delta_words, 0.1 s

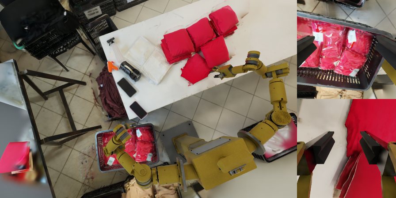R 513 1305 426, -22 95 21, -71 -30 64, 45. L -180 1405 -6, 4 100 0, 93 -3 37, 91. Camera 1378, -1 99 17, 100 1 0

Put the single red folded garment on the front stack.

R left 9 down 19 away 9 tipnear 2 ccw 1 tipright 1 close 1 L tipaway 0
